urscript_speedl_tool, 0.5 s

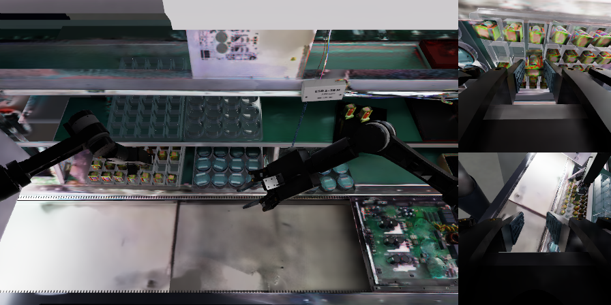R 46 727 315, -66 75 -3, -34 -26 91, 38. L -307 895 525, -2 91 42, -100 -1 -2, 31. Camera 1016, 0 85 53, 100 0 0

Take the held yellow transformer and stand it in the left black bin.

speedl(in_tool([0.000, 0.000, 0.000, 0.00, 0.00, 0.00]), a=5) # right
rq_move(133) # right
speedl(in_tool([0.083, -0.418, -0.303, 0.56, -0.36, 1.32]), a=5) # left
rq_move(169) # left
